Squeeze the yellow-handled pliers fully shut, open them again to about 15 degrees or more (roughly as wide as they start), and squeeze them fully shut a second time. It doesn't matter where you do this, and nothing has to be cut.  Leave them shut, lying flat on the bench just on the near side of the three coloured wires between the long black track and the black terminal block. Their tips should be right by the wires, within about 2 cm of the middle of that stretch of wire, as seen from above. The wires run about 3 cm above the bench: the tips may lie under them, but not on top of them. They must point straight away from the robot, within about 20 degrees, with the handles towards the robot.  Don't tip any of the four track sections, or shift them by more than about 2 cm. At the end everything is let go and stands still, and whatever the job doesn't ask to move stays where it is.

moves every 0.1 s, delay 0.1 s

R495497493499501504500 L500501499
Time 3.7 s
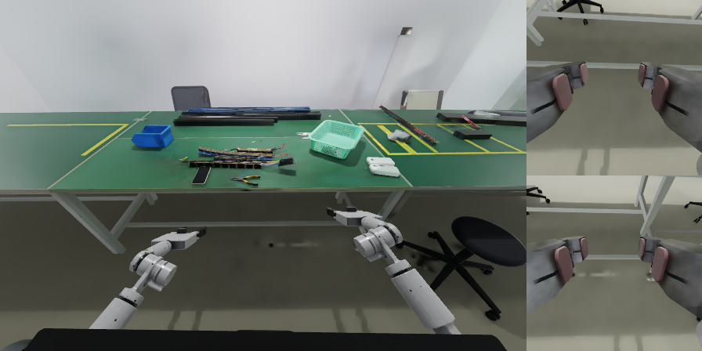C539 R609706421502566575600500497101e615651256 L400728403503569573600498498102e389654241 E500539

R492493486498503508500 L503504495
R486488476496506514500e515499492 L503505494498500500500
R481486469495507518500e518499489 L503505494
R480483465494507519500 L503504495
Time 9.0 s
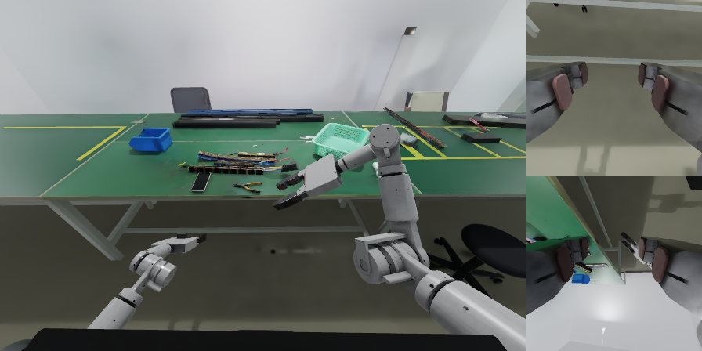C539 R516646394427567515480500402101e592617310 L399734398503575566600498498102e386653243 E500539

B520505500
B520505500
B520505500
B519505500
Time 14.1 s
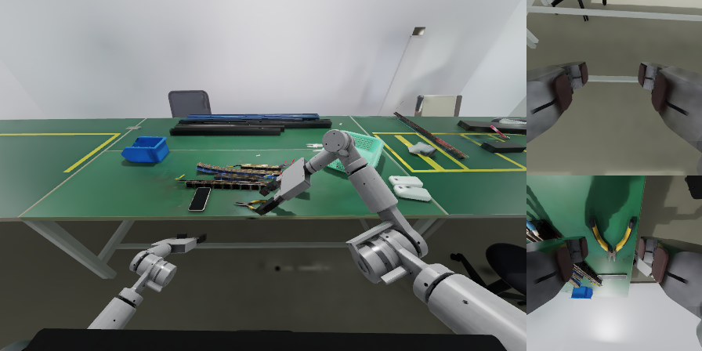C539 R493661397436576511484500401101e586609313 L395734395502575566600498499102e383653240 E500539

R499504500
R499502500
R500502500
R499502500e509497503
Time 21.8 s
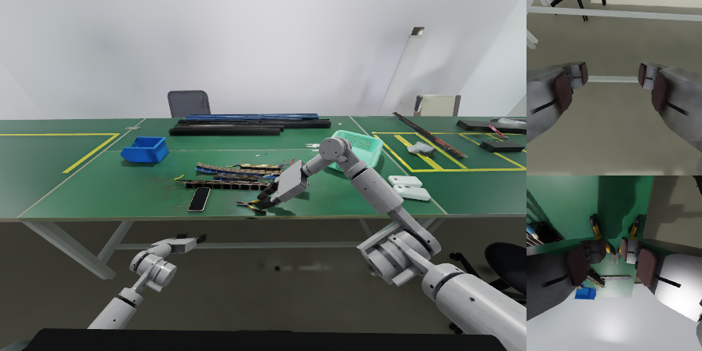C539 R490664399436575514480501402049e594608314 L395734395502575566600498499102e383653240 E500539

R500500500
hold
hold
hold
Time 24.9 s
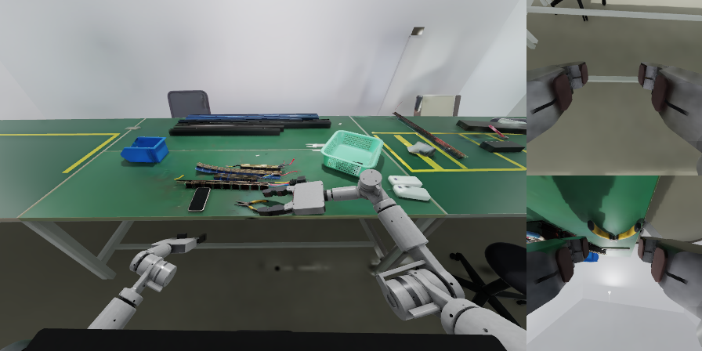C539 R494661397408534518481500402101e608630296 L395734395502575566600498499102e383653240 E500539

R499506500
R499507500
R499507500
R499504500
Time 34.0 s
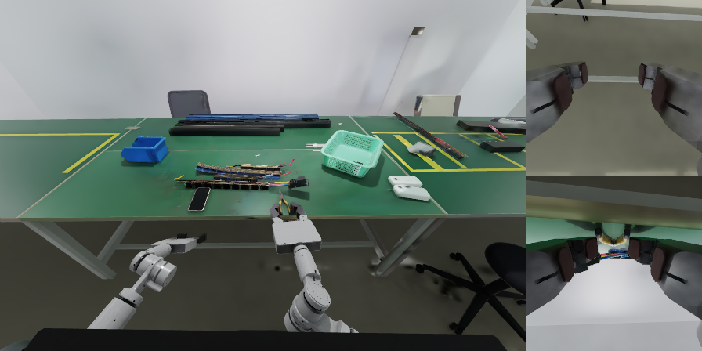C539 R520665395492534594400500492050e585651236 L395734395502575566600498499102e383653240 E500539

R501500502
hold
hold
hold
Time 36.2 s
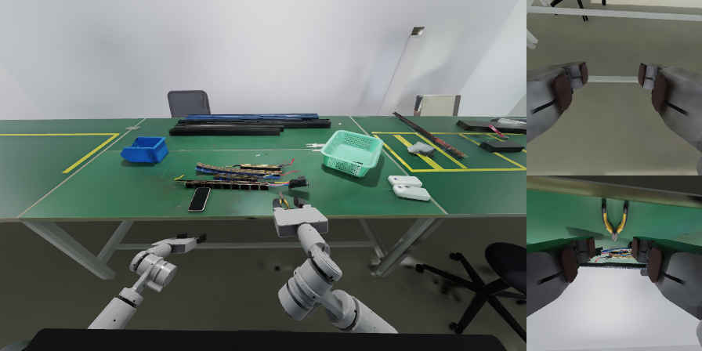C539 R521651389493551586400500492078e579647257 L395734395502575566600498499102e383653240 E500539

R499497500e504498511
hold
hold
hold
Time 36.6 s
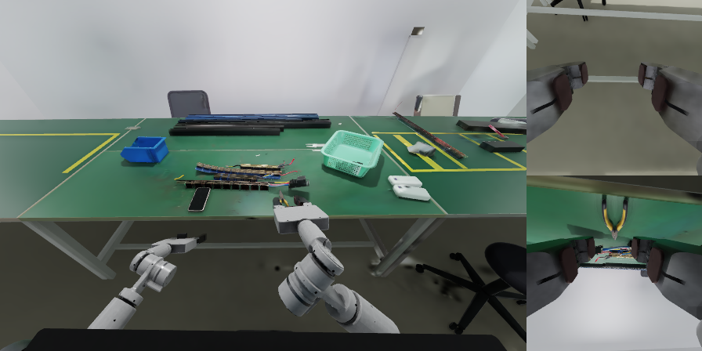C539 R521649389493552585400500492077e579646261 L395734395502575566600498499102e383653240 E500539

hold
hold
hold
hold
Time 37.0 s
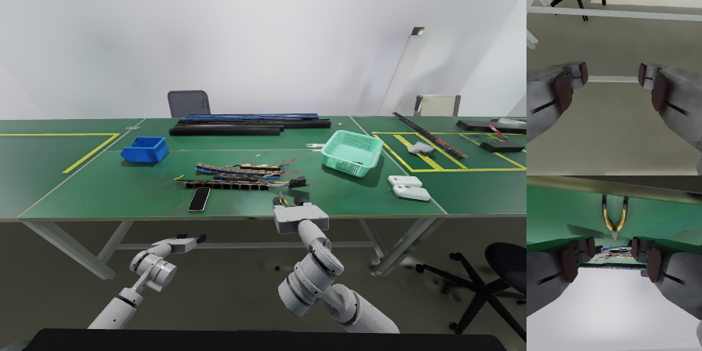C539 R521649389493552585400500492076e578646261 L395734395502575566600498499102e383653240 E500539

hold
hold
hold
hold
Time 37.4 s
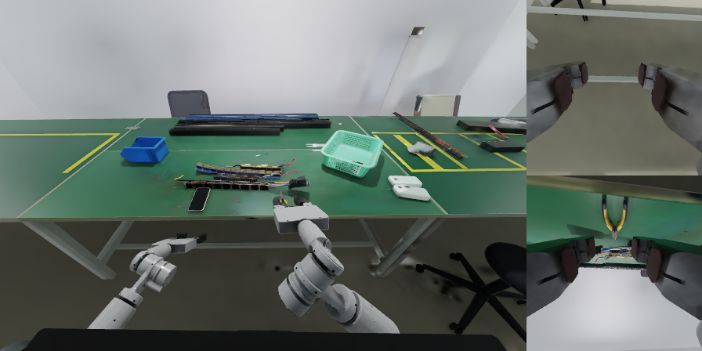C539 R521649389493552585400500492076e578646261 L395734395502575566600498499102e383653240 E500539

hold
hold
hold
hold
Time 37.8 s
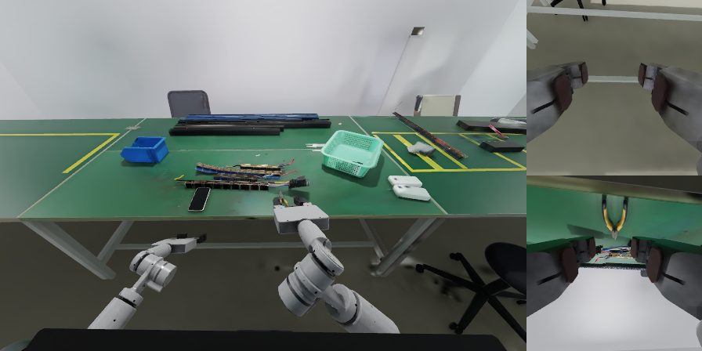C539 R521649389493552585400500492076e578646261 L395734395502575566600498499102e383653240 E500539

hold
hold
hold
hold
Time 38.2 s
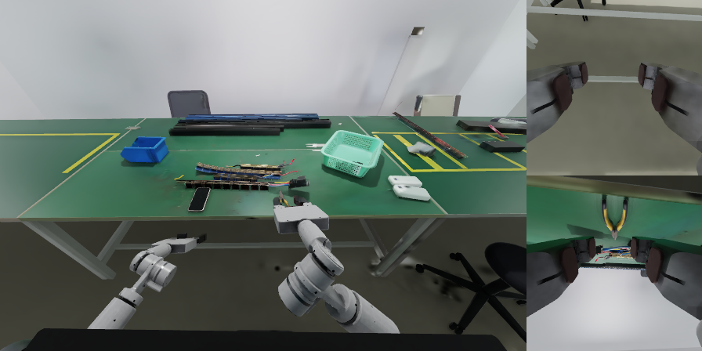C539 R521649389493552585400500492076e578646261 L395734395502575566600498499102e383653240 E500539

hold
hold
hold
hold
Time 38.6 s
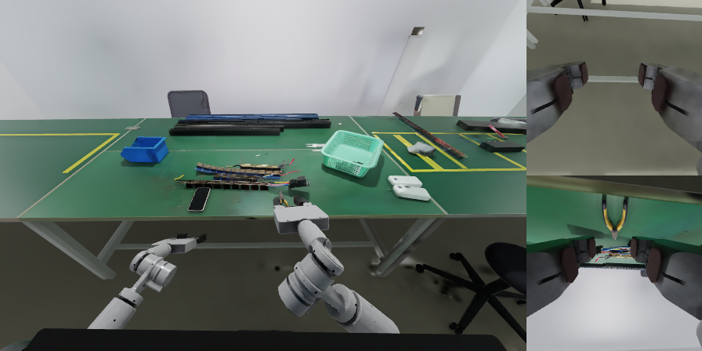C539 R521649389493552585400500492076e578646261 L395734395502575566600498499102e383653240 E500539

hold
hold
hold
hold
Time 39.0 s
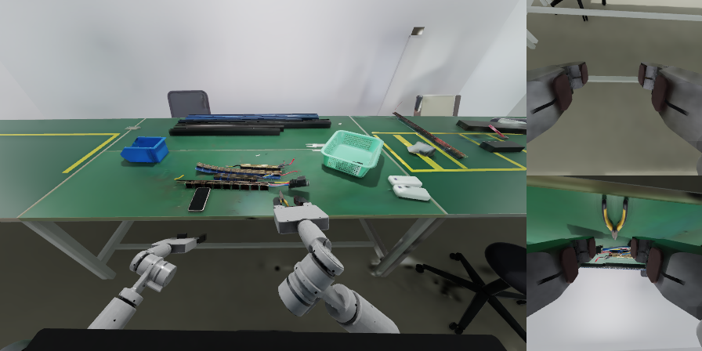C539 R521649389493552585400500492075e578646261 L395734395502575566600498499102e383653240 E500539

done
